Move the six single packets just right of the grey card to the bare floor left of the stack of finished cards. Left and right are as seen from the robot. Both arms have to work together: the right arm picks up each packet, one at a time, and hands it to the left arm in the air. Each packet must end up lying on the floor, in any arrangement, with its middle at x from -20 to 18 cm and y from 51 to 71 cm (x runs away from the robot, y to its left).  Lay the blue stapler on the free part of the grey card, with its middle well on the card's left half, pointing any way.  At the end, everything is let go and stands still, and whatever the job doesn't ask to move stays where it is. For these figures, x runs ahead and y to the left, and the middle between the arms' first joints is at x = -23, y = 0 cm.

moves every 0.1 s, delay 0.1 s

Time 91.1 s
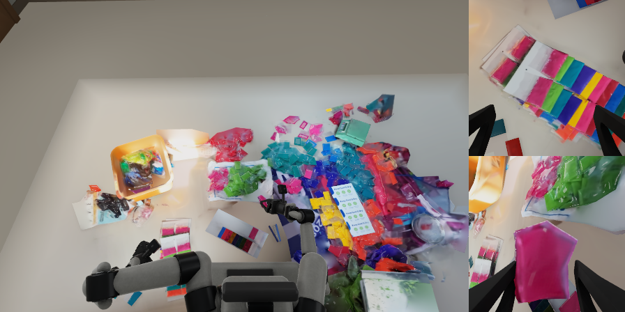C556 R529819391428552547568568529050e573792289 L417817332544572553567512427088e410704279

R474492489499493513500 L533501518511507494500
R473494489498494513500 L533500518511507494500
R470496488498493514500 L534501517511507493500
R471497489499493514500 L533502516511507493500
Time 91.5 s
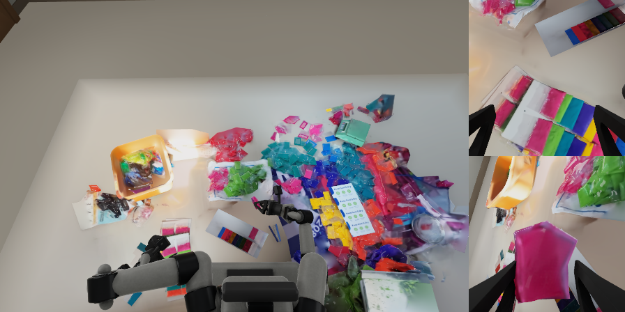C556 R519817387416539539552579532050e572792289 L430816340556558559562519424088e408712280

R473499489499494514500 L532502516511507494500
R473498490499494514500 L529503516511507494500
R473500489498493514500 L528503516511507494500
R473499489499493514500 L528504516511506495500
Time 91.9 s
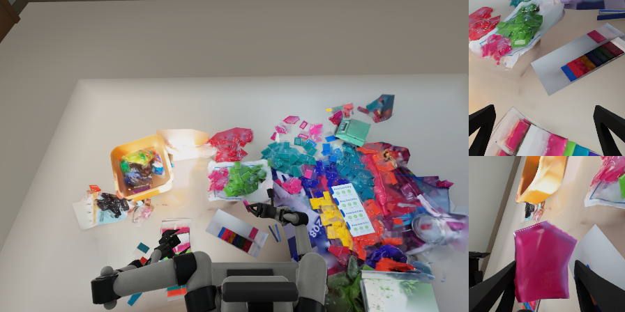C556 R510817383408525531535588533050e571792289 L442815347565544562557525422088e407721280

R473497490499494513500 L529504516511506495500
R473496492500494513500 L529504516511506494500
R473496492500494514500 L529504516511506494500
R475497490500494513500 L530504515510506494500
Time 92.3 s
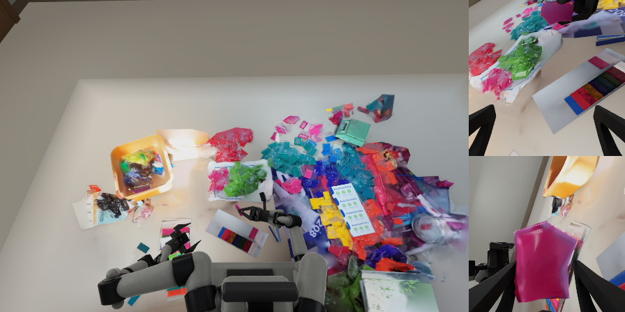C556 R498816378403504522512593534050e570792291 L456814355574526562553534422088e407736281

R475498490500493513500 L529504516511506494500
R475498489499493513500 L530504516511507494500
R476498489499494512500 L531505515510507495500
R477497489500494512500 L530505514510506495500
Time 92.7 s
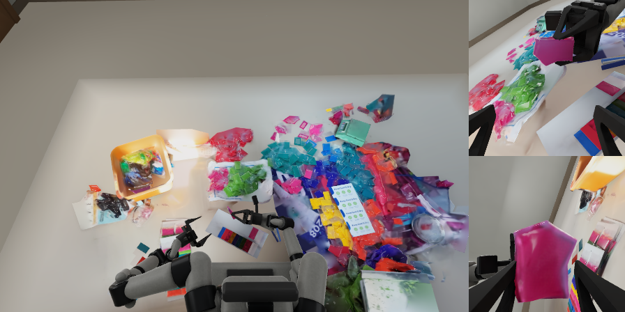C556 R490816374402489514494595532050e568792293 L467813362580511559550541424088e410748282

R485498493501496508500 L518505508506504497500
R488498494501498505500 L515507506503503498500
R487498494500498505500 L514506507503503499500
R486499492500497505500 L515505509504502499500
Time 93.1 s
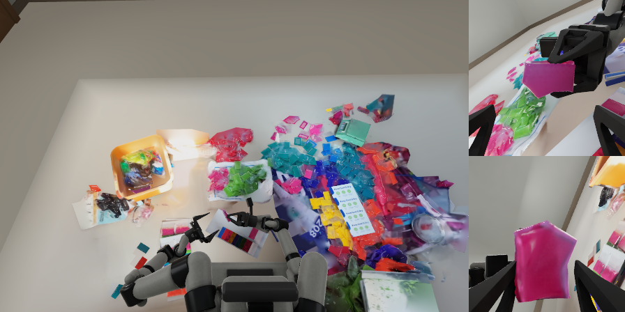C556 R485815371403479511483594531050e566792294 L474814366583502556549545425089e415758283

R488499492500497504500 L513504507504502499500
R492499495 L508505506
R493500496 L507506504
R494499496 L506506503
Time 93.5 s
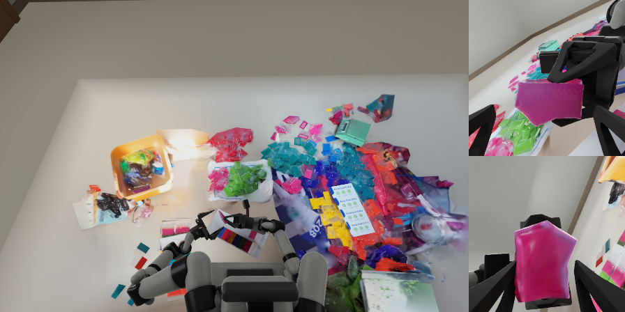C556 R482815369403476509479593531050e564792295 L479813368584497555550546427089e418763285

R494500497 L505506504499501503500
R494501496 L506505504499501503500
R493500496 L507504505
R495501496 L505505502
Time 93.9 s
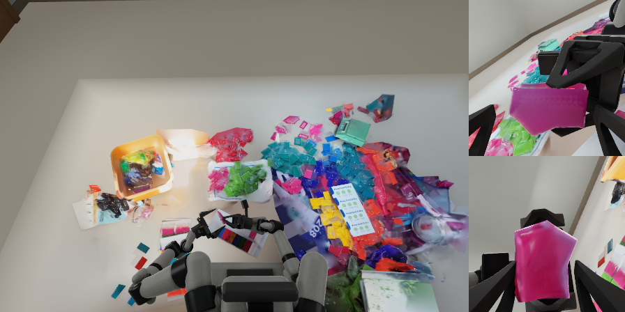C556 R480815368404475508479593530050e563792294 L480814370583499555549547427089e418764285

R497501498 L504505500500501501495
R498500499 L502505499499501502495
R498500499 L502505499499501502492
R498500499 L500506499499501502492
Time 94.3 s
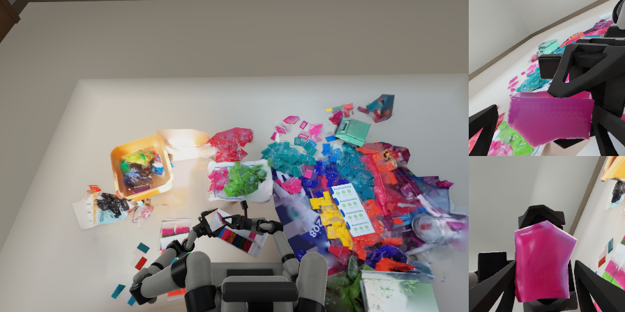C556 R480815368404475508479593530050e563792294 L481814371583498555549547427082e419765285

R498500499 L501504499500501501492
L500502500500501501492
L499503500499500501492
L498503500500500501492
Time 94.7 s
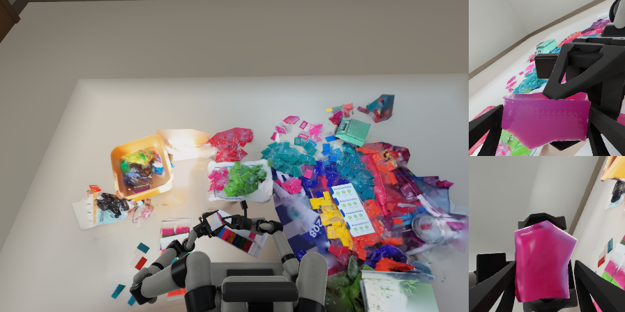C556 R479815368403476508479593530050e563792294 L482814371584499554548547426068e419765286

L499502499500500500492
L499502499500500500492
L500502499500500500495
L500501499500500500495
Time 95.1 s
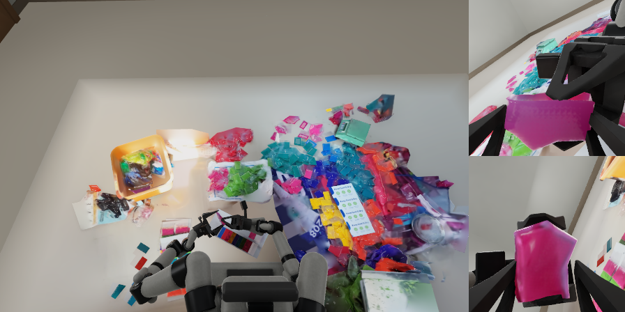C556 R479815368403476508479593530050e563792294 L481814371584499554548547426066e419764286

L500501499499500501506
hold
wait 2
R500500500500500500518
R500500500500500500518
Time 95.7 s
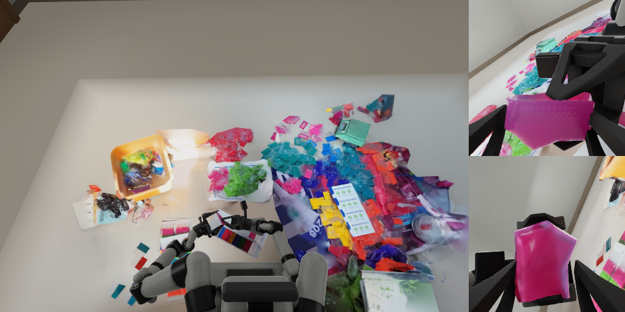C556 R479816368403476508480593531056e563792294 L481815371584500554548547426066e419764286

R500500500500500500511
L502497500
L502497500
L502497501
R504501501 L495498497498499500500
R508501502 L488499493495497502500
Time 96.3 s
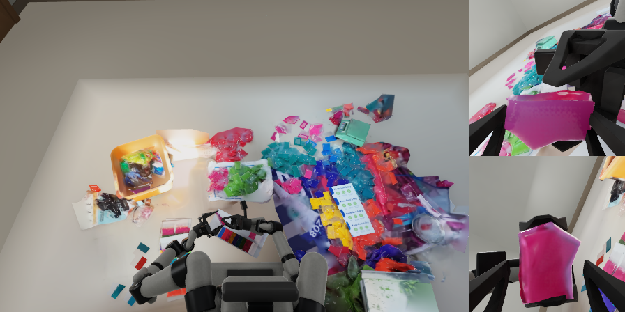C556 R479815368403476508480593531066e564792294 L481814370584501554547547425066e417762285

R515501502500501496500 L475502489492495505500
R522502503501501493500 L467504486491494506500
R526505504501502489495 L463505485490494507500
R523508502500501487495 L464505485490494506500
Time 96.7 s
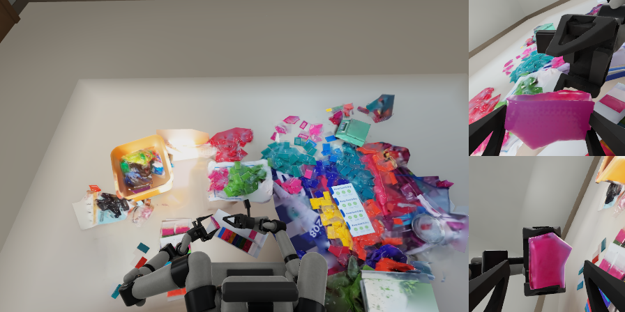C556 R486815369401486509490594534063e567792292 L470816363580515558549540423066e411750282

R523505501501501488492 L464504486490494506500
R523506500500502488492 L464504487490493506500
R524507500500502487493 L464504487490494506500
R522508498500501487500 L463504488491494506500
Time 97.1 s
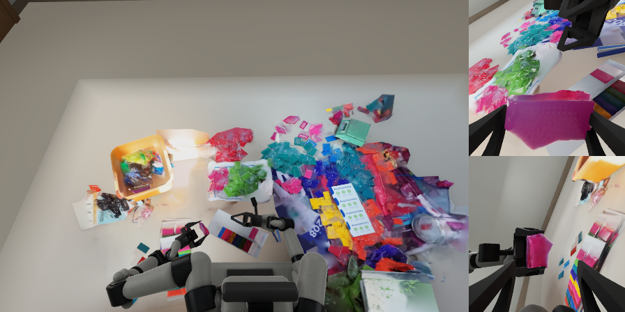C556 R494816371401500511504593536053e572791290 L458818357574528561553533422066e408740281

R522508497501501487500 L464504488491494507500
R523508498501502487500 L465504488490494507500
R523509497500502488500 L465503489491494506500
R523510497500502488500 L464504489491495506500
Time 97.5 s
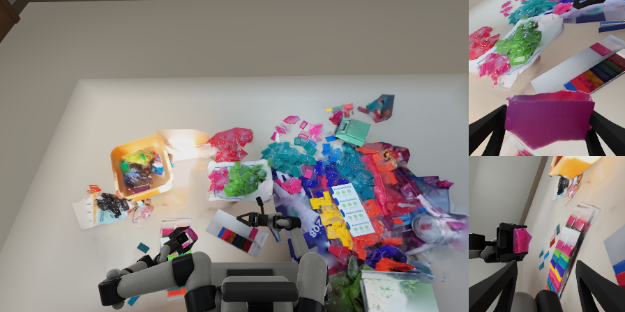C556 R503819371403519515523590538053e577791288 L443820351565543562557526422066e406729280

R523510497500502487500 L465505488490495506500
R523509497500501487500 L462506488490494507500
R523509496500501487500 L461506489491494507500
R523510497501502487500 L462506488490494507500
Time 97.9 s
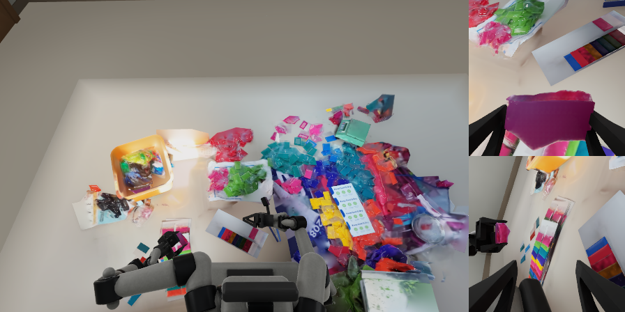C556 R510821370407532517536585539053e580790286 L433822346559554560560520422066e406722280

R523510496501502487500 L459508488490494507500
R523511495500502487500 L458507488490494507500
R524512496500502486500 L458508488490494508500
R524512497500502486500 L459508487490494508500
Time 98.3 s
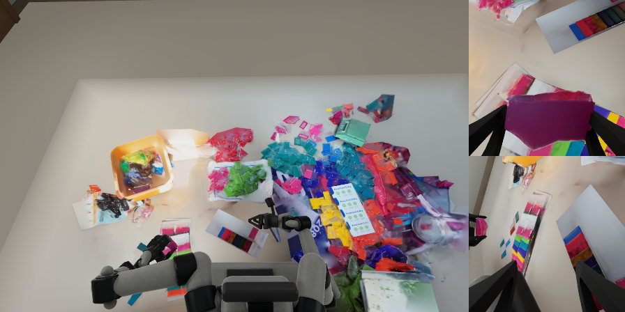C556 R518824370414546520551577539053e583789284 L420826340550567555564513424066e407718280

R523512496501501486500 L458507488491494507500
R523513496501501486500 L458507488491494507500
R523513495500502486500 L459508487490494507500
R524513496500502487500 L460508488490494507500
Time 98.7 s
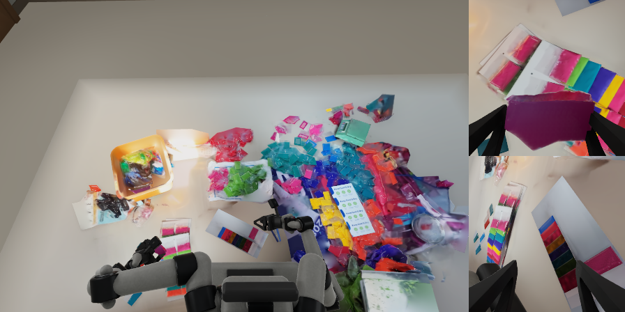C556 R525827369424560523564566540053e585788282 L407829335541578548568508428066e407715280

R523513496501502487500e514493496 L460508488490494507500
R524514496501502486500e515492496 L459507490491494507500
R521513495501501487500 L459509488491494507500
R519512496501501487500 L460510487490493507500
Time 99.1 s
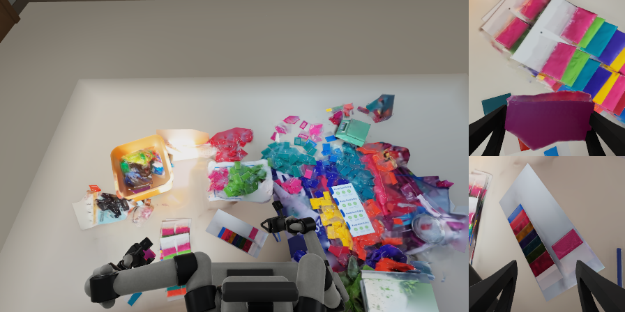C556 R535833368438574526577551539053e589787280 L391833329529588537574504432066e407715281

R520514495501502487500 L461511488490493507500
R520514495501502487500 L464511490491494506500
R519516494500501487500 L464512489491494506500
R518516495500501487500e508495498 L464513487491494506500
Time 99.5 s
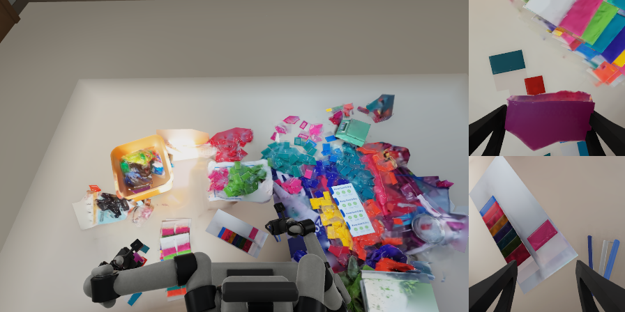C556 R541837367450581530584538538053e590786279 L379837325520594528578502437066e406718281

R518517496501502487500e506496498 L465515488491494506500
R518517497502502486500 L466517487490494506500
R516518497501502487500 L469518488490494506500
R513519495500501489500 L473517489492495505500
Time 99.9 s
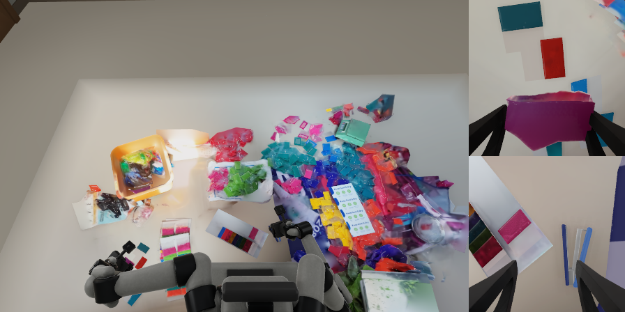C556 R547843366465588532590522537053e591785279 L366844320511598516582500443066e406725281

R510514497500501492500 L480513491494496503500
R508511499500501492500 L485513492494496503500
R507511500501502492500e489507497 L487512494495496504500
R505510499501501493500e487508496 L489511496496497503500
